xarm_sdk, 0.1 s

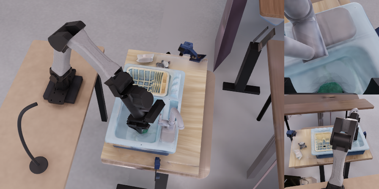R 400 -175 18, 50 -18 -85, -34 -94 0, 40. Camera 515 -785 1109, -11 57 -81, 98 18 0
arm.set_servo_cartesian([399.8, -175.2, 18.4, -179.9, -32.0, -20.0])
arm.set_gripper_position(459)

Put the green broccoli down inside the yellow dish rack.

arm.set_servo_cartesian([408.5, -179.1, 64.9, -180.2, -35.0, -19.8])
arm.set_gripper_position(396)
